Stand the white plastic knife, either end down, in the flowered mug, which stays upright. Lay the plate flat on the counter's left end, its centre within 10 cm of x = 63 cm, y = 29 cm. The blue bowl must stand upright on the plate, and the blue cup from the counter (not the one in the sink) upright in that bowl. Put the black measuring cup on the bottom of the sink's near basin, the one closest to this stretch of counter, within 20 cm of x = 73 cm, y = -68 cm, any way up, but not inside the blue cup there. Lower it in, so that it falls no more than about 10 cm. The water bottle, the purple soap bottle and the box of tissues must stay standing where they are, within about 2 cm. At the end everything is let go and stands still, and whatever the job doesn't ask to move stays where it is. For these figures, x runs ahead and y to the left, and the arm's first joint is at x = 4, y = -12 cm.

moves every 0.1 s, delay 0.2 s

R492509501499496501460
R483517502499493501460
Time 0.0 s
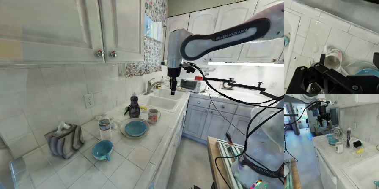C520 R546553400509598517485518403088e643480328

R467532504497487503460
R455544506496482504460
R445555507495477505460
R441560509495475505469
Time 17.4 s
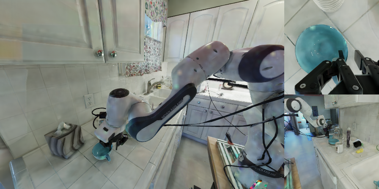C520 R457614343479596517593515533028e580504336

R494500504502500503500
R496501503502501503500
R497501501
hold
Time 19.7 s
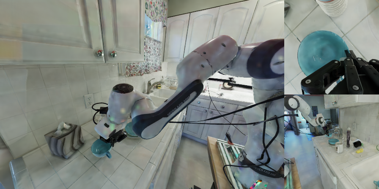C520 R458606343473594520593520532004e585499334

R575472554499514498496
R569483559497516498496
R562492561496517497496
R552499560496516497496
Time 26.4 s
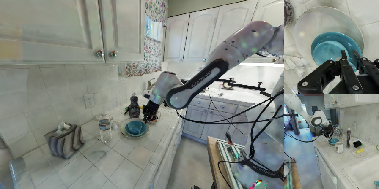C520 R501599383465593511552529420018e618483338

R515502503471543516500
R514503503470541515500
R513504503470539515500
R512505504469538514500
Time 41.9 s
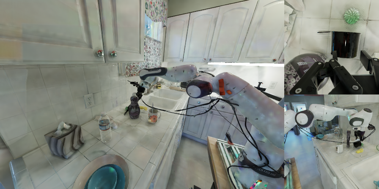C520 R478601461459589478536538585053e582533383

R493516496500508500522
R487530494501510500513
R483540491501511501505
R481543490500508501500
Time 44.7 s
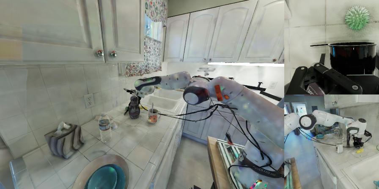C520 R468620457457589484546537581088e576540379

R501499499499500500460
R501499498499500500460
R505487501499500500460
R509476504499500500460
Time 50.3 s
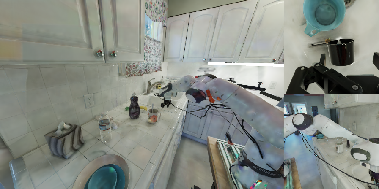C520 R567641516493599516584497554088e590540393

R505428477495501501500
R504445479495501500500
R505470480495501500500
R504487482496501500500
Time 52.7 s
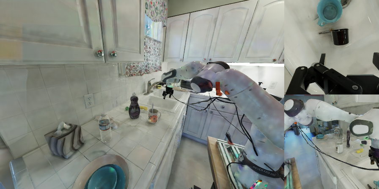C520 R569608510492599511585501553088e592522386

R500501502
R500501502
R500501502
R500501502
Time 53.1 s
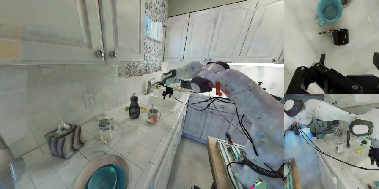C520 R569608510492599511585501553088e592522386

R500501502
R500501502
R500501502
R500500502
done
